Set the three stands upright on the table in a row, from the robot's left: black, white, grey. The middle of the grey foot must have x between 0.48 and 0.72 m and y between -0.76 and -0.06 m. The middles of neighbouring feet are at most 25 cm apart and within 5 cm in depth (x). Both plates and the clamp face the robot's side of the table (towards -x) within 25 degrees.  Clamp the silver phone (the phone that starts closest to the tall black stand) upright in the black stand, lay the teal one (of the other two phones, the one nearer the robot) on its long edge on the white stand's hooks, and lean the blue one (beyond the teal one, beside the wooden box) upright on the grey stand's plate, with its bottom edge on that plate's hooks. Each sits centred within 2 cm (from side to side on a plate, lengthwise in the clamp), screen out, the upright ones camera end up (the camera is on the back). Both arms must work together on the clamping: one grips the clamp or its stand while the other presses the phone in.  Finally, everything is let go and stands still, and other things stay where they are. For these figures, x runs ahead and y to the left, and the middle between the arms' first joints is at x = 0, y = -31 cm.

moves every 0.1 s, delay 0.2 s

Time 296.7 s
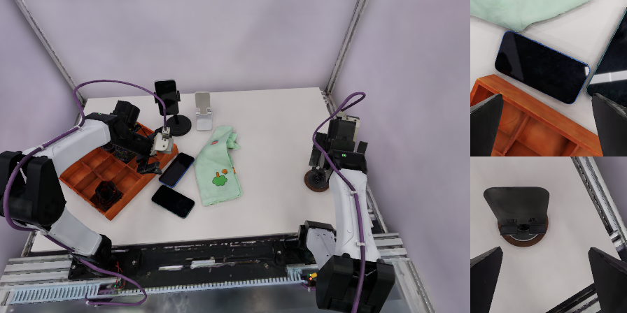C555 R574669359539570560590484459086 L440682367561579507487519403086

R479509518502494511500 L533520450504518524500
R481507516502494511500 L511527466501510519500
R483506512501495510500 L495534476497504516500
R485504508501496508500 L492521491498499509500
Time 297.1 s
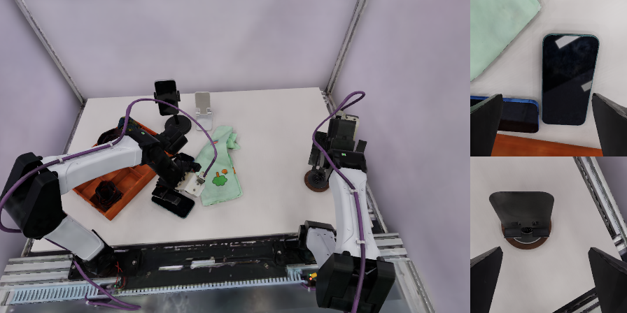C555 R574669361537569562591487461086 L453690344533594491454507412086

R489501504502497505500 L499505501
R494498502502498502500 L509492508505499496500
R498498500 L511489508506500494500
L512489507506500494500
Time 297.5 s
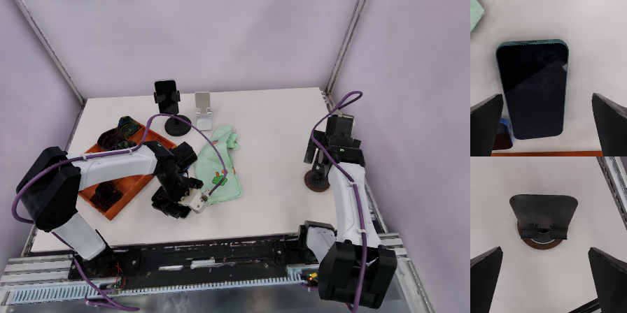C555 R570672364529572562593493464086 L449699338518597484452494412086

L512489507506500494500
R501501499 L511489507505500494500
R501501499 L510490506505500495500
R501501499 L508491505504501496500
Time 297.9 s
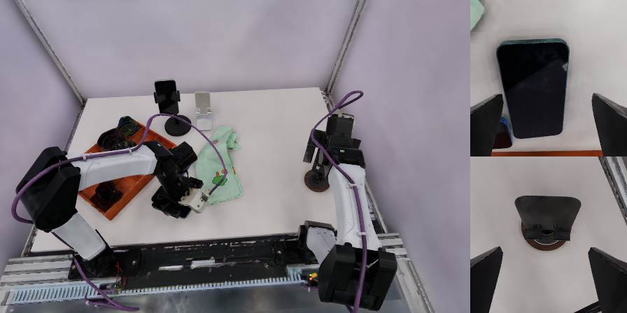C555 R569671364529571564593495464086 L449699339518597485453495412086

R502501499 L506494503502501497500
R502501499 L504497503
R502501499 L503498502
R502501499 L503498502
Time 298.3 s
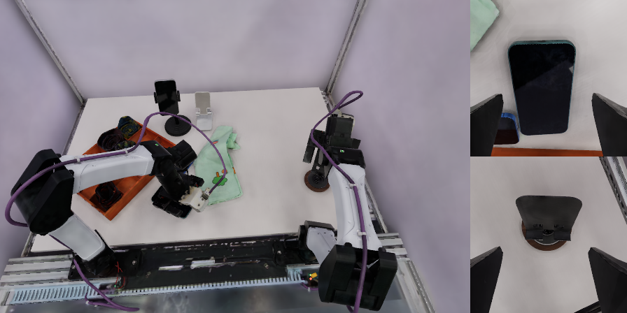C555 R569671364528571564593495465086 L451697340521597488453499412086

R502501499 L503498502
R502501499 L502499502
hold
hold
hold
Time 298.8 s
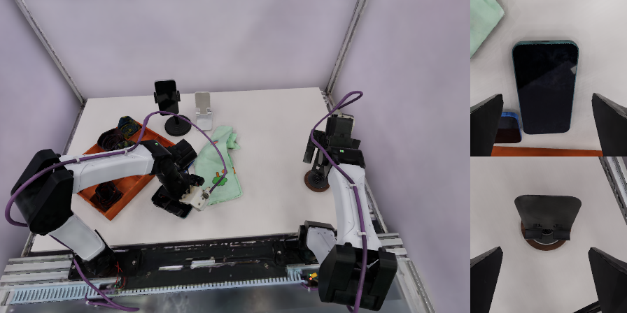C555 R569671364529572564593494464086 L451697340522597489453500412086

hold
L504508499
L508516499500500499500
L510522499
L510527497500500500500
L505528494
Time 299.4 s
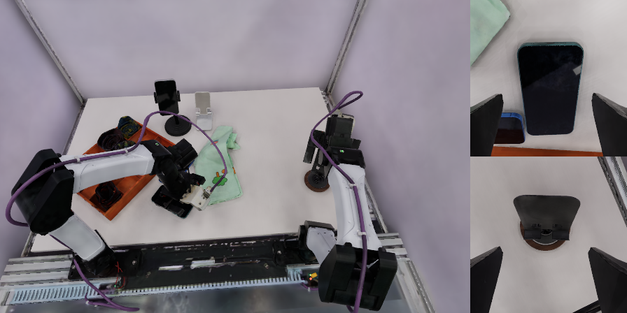C555 R569671364529572563593494464086 L453697341524597490452503412086

L502526493
L497523492497499502500
L493522490496499504500
L491520488496499504500
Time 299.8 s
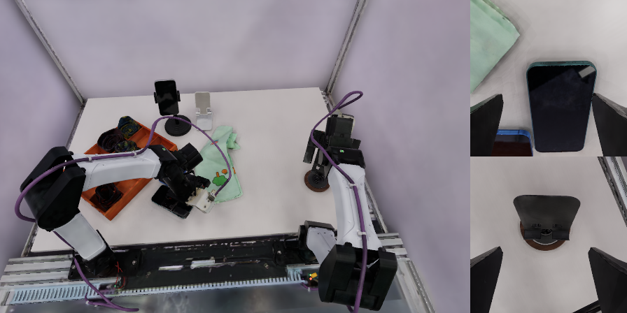C555 R569671364529572563593494464086 L456702342525596491451505413086

L491516489496499504500
L492514490496499504500
L493512491497499504500
L492512491497499504500
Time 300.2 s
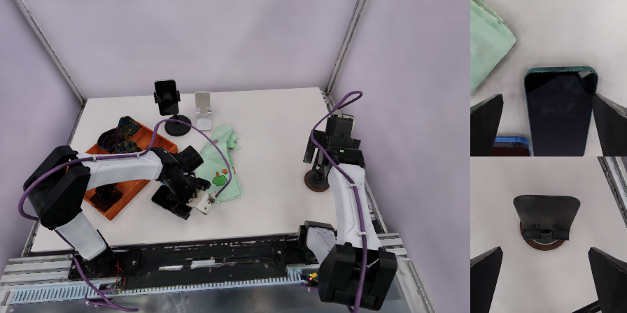C555 R569671364529572563593494464086 L456704342525596491451504413086

L493511491497499503500
L493510492497499503500
L495507494498499502500
L495507495498499502500
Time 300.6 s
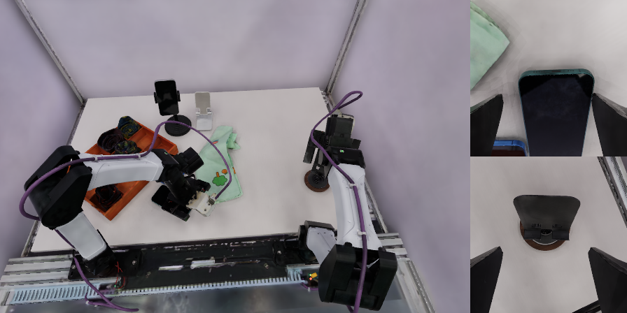C555 R569671364529572563593494464086 L456705340524597490451503413086

L495506495
L494492499499500501500
L492479503501500501500
L489472502499500501500
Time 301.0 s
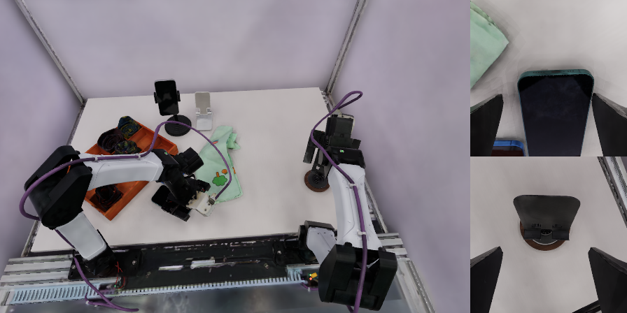C555 R569671364529572563593494464086 L455705340524597490452503412086

L489466501499500501500
L493468505
L496474505
L497481504
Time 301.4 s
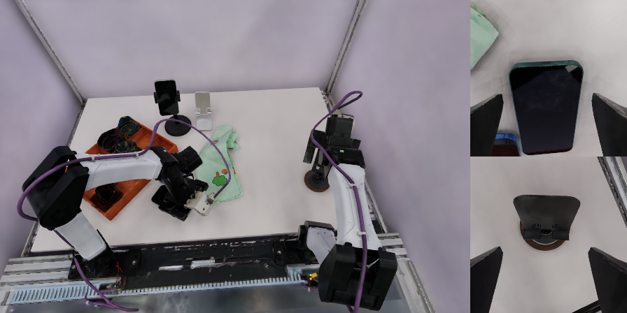C555 R569671364529572563593494464086 L453702339521597487452499412086

L499484505
L501484507503501497500
L502484508503501497500
L502485508503501497500
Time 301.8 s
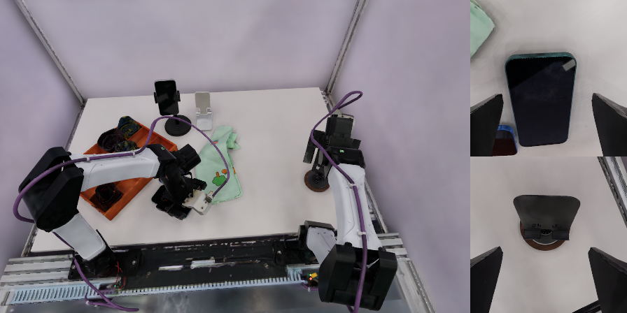C555 R569671364529572563593494464086 L452701338520597486453497412086

L501490505502501498500
L500496501
hold
L500502499
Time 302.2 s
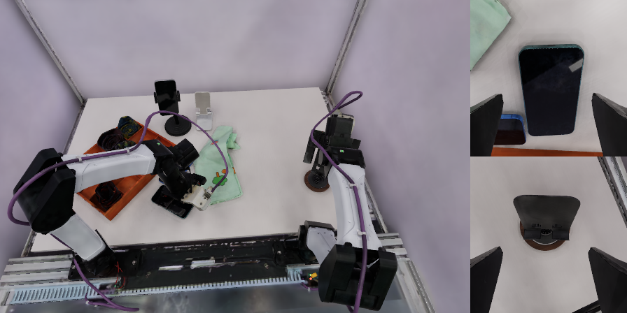C555 R569671364529572563593494464086 L453697341523597489452501412086

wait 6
L504509499
L507516497500499499500
L509522496
L509528495
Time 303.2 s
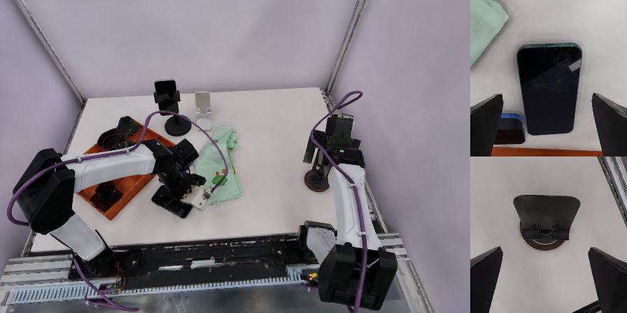C555 R569671364529572563593494464086 L453697341523597489452501412086

L507527493499499500500
L507524494
L503521493499499501500
L500520492498499502500
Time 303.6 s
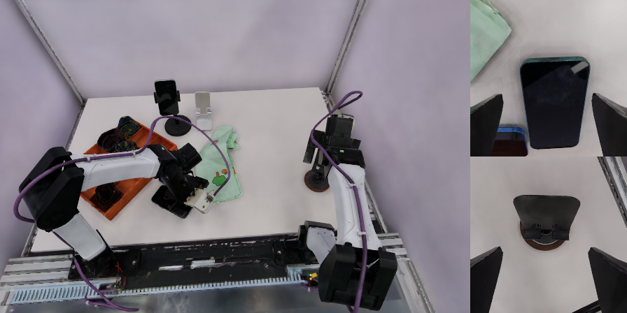C555 R569671364529572563593494464086 L455701341524597490452503413086

L497518491497499503500
L496514491497499503500
L497511492498499502500
L498510493
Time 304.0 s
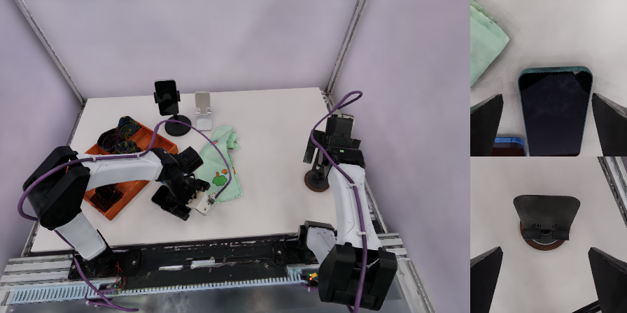C555 R569671364529572563593494464086 L455704340524597490452502413086

L498510493
L498510493
L497509493
L498506496
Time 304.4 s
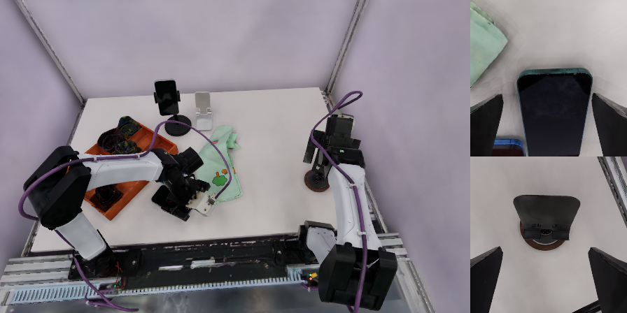C555 R569671364529572563593494464086 L455705340523597489452502412086

L499502498
hold
hold
L500500500500500500460
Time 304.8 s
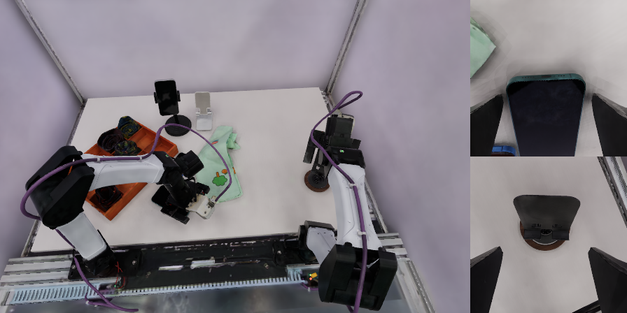C555 R569671364529572563593494464086 L455707338522597488452500412086

L500500500500500500460
L500500500500500500460
L500500500500500500460
L500500500500500500460
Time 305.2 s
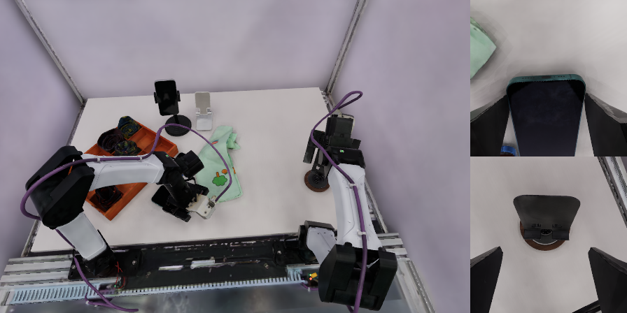C555 R569671364529572563593494464086 L455707338522597488453500412071

L500500500500500500460
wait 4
L496488500500500502490
L493475500500500503490
L498457511503501503490
L506439525508501502490
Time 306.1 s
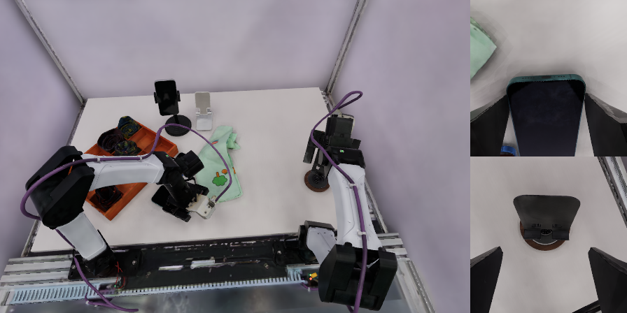C555 R569671364529572563593494464086 L454707338522597488453500412071

L521431550515501500490
L528434565519501500490
L534441576521501500490
L536451581522500500490
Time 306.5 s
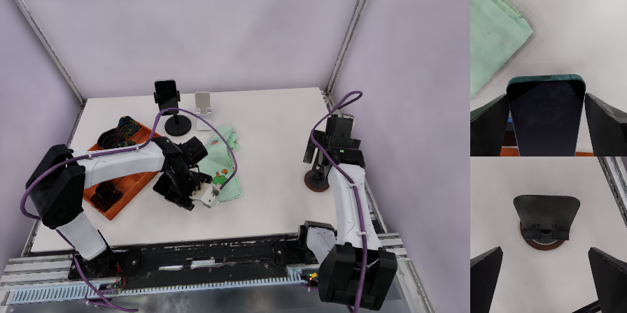C555 R569671364529572563593494464086 L460693346523597493453505412071

L537452589525496498490
L537447598530493494490
L533443607534489491490
L529442613538485488490
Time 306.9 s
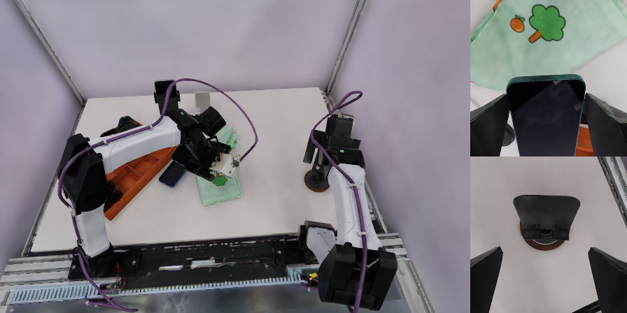C555 R569671364529572563593494464086 L476680368527595512454524414071

L521444618541481485490
L515443620544478483490
L505452615543476483490
L498457612542474483490
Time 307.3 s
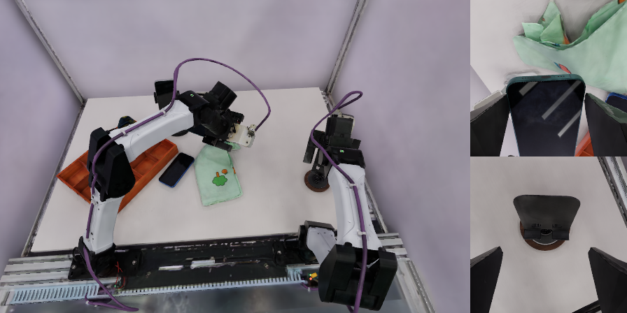C555 R569671364529572563593494464086 L486671396534585540467551420071

L492468601537475484490
L489474592533477486490
L491475573527482488490
L495472557523486490490
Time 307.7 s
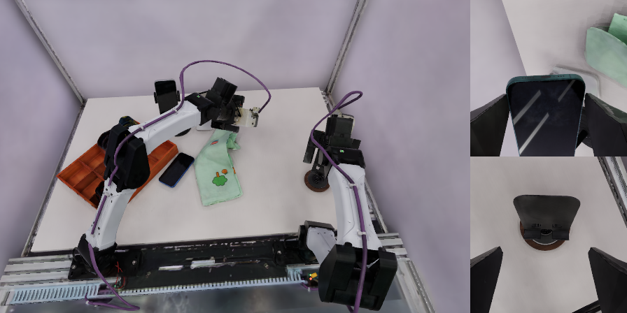C555 R569671364529572563593494464086 L488674422531568566486572432071

L496462539519490492490
L497454528517492492490
L494451522516493493490
L494451521515494493490
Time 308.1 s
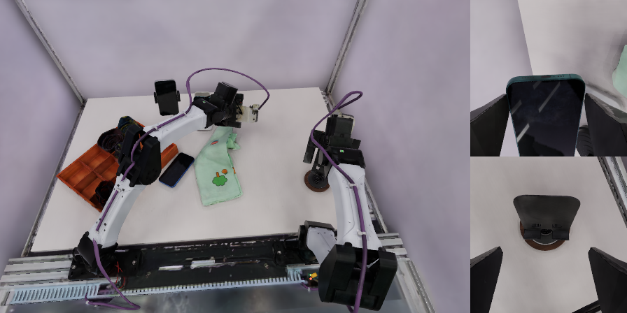C555 R569671364529572563593494464086 L488681434527561574493578438071

L493454519514494494490
L493455518514494494490
L493458517513495495490
L493466513510496496490
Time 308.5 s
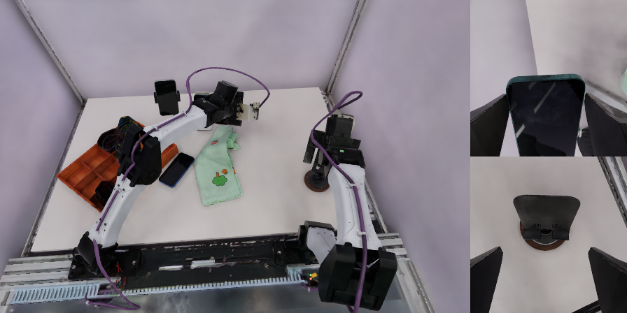C555 R569671364529572563593494464086 L488679435527558577495580441071

L495473509507498497490
L497481504504499498490
L501487499
L503491497
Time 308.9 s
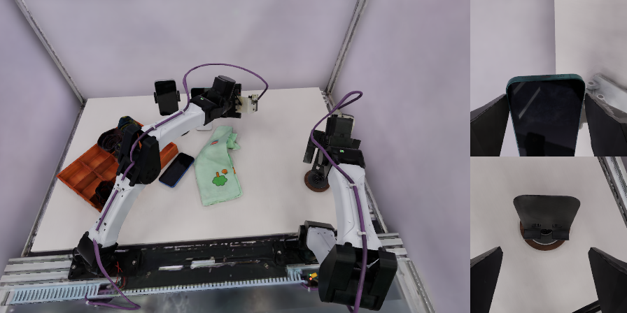C555 R569671364529572563593494464086 L486672440525550583501585448071

L503492497
L503492497
L503493497
L502494497
L502498497
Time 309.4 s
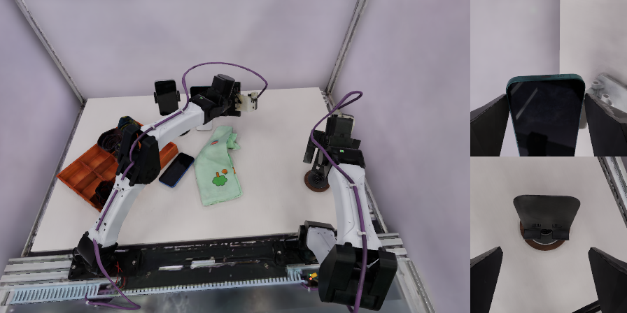C555 R569671364529572563593494464086 L486671440525549583502586449071

L502502498
L502506498
L501507499
L500507499
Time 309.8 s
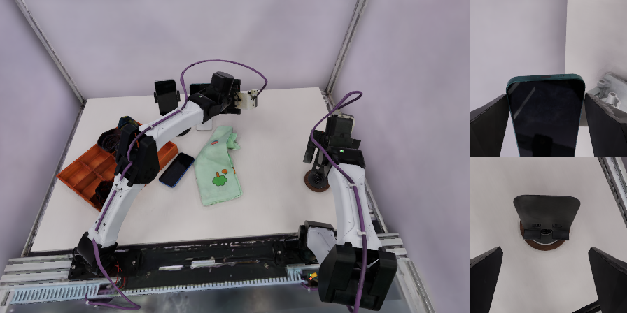C555 R569671364529572563593494464086 L486668440525548584503587450071

L501507499
L501506499
L501506499
L501505500
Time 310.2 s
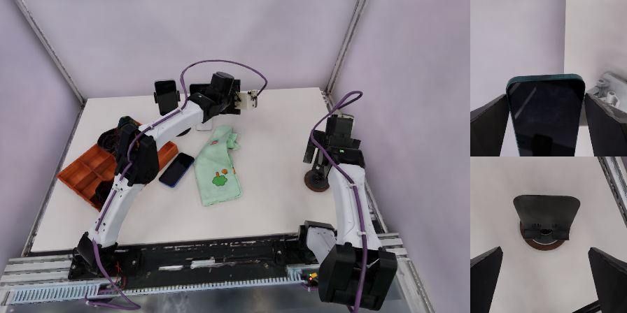C555 R569671364529572563593494464086 L486668440525548584502586450071

L500505500
L496512504
L492519508499501501490
L488528512498501501490
L483537516497501502490
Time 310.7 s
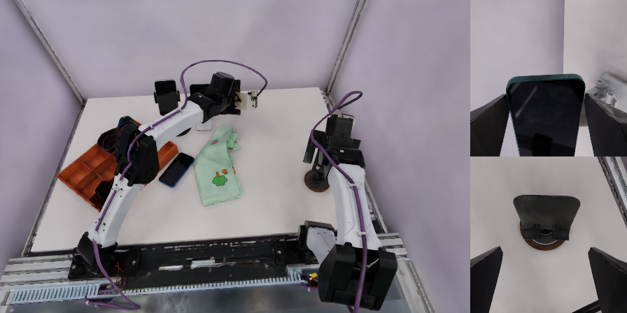C555 R569671364529572563593494464086 L486668440526549583502586449071

L479541519497500501490
L478544520497499501490
L483546517497499502490
L490547514497500502490
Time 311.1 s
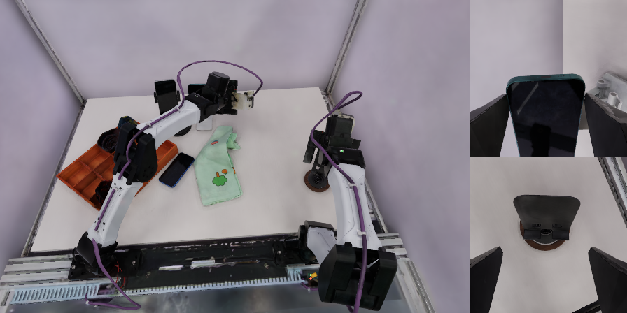C555 R569671364529572563593494464086 L482671443527549583501586449071

L495548510497500502490
L496548508497499502490
L496546505497499501490
L496544503497498500490
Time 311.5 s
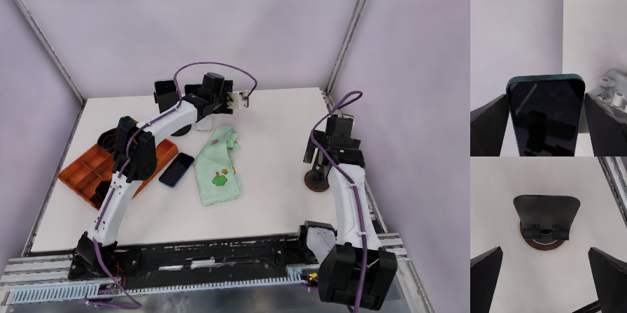C555 R569671364529572563593494464086 L479674446527549583502586449071

L496543501497499500490
L496540499497498500490
L495540497496499500490
L494538496496499501490
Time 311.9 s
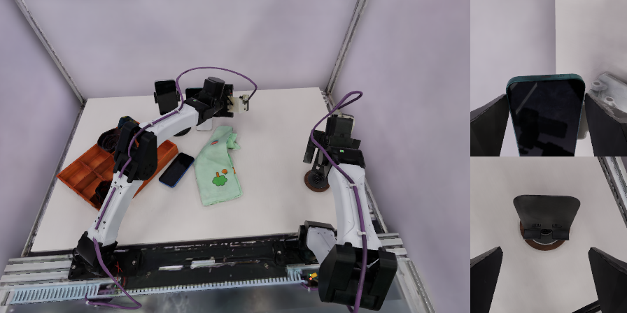C555 R569671364529572563593494464086 L479679446527549583501586448072

L495532497496499501490
L495524499
L496517501
L496517501
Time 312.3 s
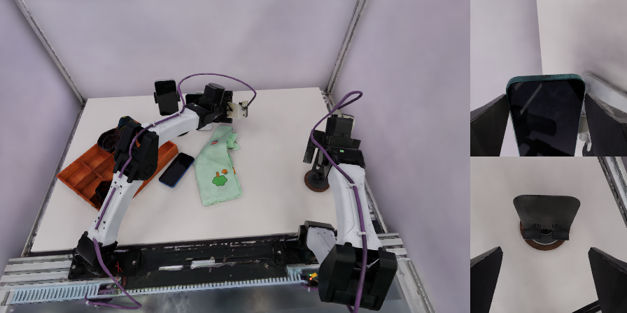C555 R569671364529572563593494464086 L479685444526552581500584446072

L496517501
L496517501
L496516501
L496515501
L497513501
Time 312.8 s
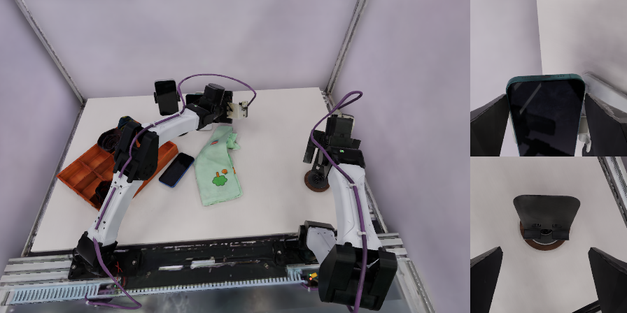C555 R569671364529572563593494464086 L479685444526552581500584446072

L497512501
L497511500
L498511500
L499509499
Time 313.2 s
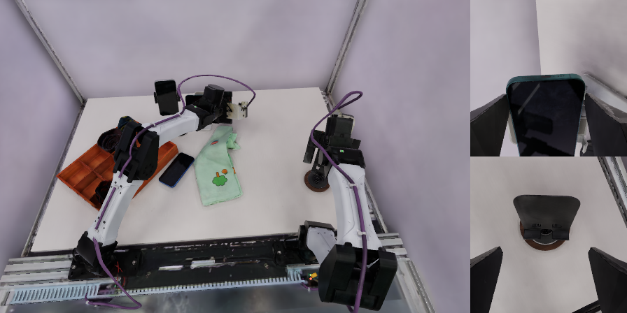C555 R569671364529572563593494464086 L478686445526552582501584446072

L500504499
L501503499
L501503499
L501503499
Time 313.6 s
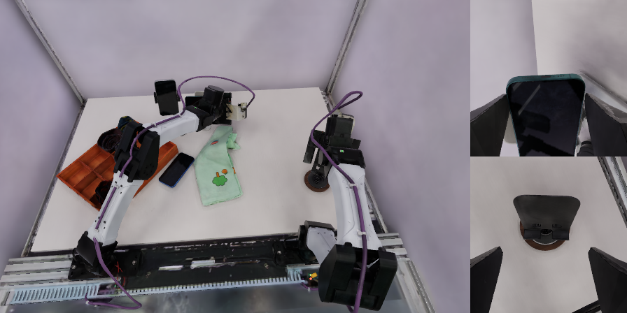C555 R569671364529572563593494464086 L478688445525552581501584446072

L501503499
L501503499
L500503499
L500503499
L500503499
L501503499
L500503499
L500503499
L500503498
L500503498
L500503498499500500516
L500502499499500500516
L500502498499500500515
hold
L501492500
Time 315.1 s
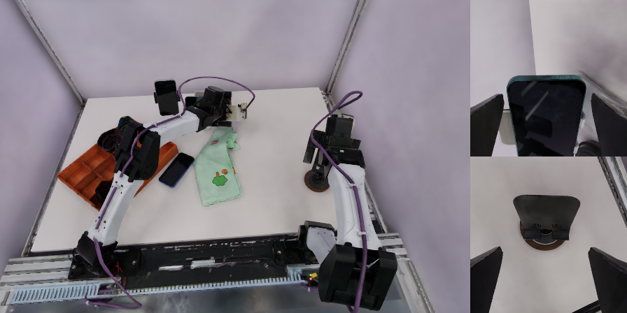C555 R569671364529572563593494464086 L477690445525553581501583445085

L501492500
L501492500
L501492500
L501492500
L501492500
L501492500
L501493500
L501493500
L501493500
L501493500
L501493500
L501493500
L501493500
L500494500
L500496500
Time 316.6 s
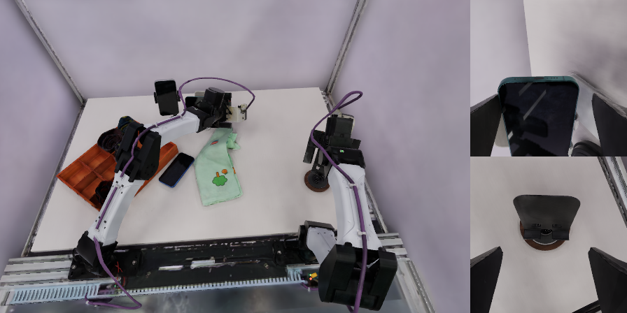C555 R569671364529572563593494464086 L477690444525554581501583444086

hold
L500502500
L500503500
L500503500
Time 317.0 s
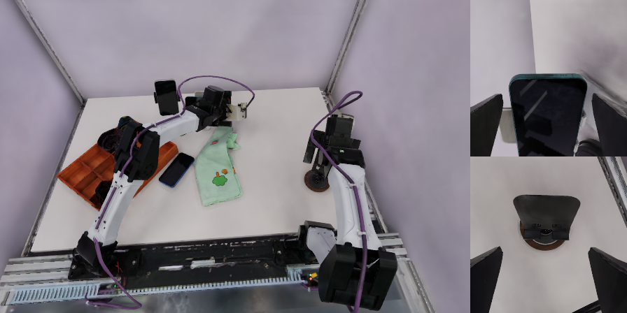C555 R569671364529572563593494464086 L477688444525553581502584445086

L500503500
L500503500
L500502500
hold
L500502500
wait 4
R504506509501501500500 L511497496501502500500
R507513518 L520494491502504500500
R510518526503501500500 L525483487503505498500
R512521530504501500500 L530472483504505497500
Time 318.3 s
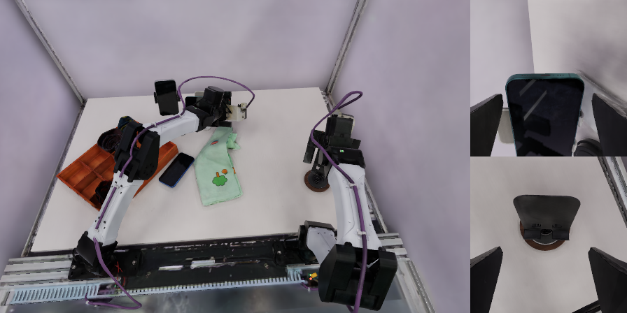C555 R569671364529572564593494464086 L478689444525553581502583445086

R512520526504501500500 L516454482504497492500
R511517521503501499500 L500436484503489488500
R508507516504500499500 L479444473496478483500
R505502511504500499500 L466461460488469481500
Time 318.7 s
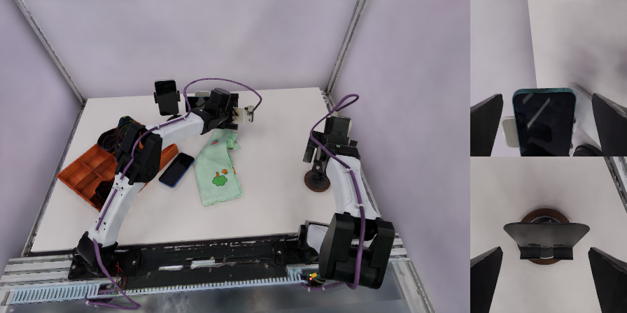C555 R572681370530574560592494462086 L485684439530551580501584446086

R503498507504499499500 L456496448479463481460
R502497506503499499500 L452524442472460483460
R501499504 L456543437467460483460
R502499503 L458549435465460483463
